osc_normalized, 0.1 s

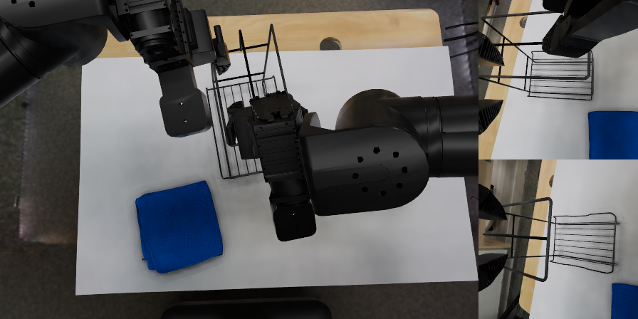R 421 -30 316, 52 5 -85, -19 98 -6, 39. L 482 50 315, 12 -16 -98, -15 97 -18, 39. Camera 204 6 990, 20 -1 -98, -4 -100 0

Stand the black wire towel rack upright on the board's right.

[0.044, -0.056, -0.004, 0.061, 0.087, 0.021, 0.15, -0.057, 0.036, 0.000, 0.014, -0.096, 0.022, 0.15]
